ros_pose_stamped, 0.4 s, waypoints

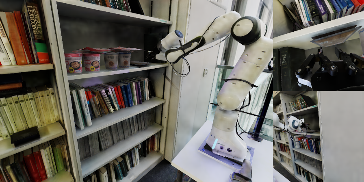R 640 -60 508, 84 -12 -52, 24 96 16, 47. Camera -110 861 601, 66 -69 -31, -72 -69 1
pose: {position: {x: 0.6395, y: -0.0602, z: 0.5077}, orientation: {x: 0.146, y: 0.860, z: 0.011, w: 0.489}}
gripper: {position: 0.0473}

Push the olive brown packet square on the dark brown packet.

pose: {position: {x: 0.5981, y: -0.0417, z: 0.4613}, orientation: {x: 0.008, y: 0.849, z: -0.003, w: 0.529}}
gripper: {position: 0.0481}
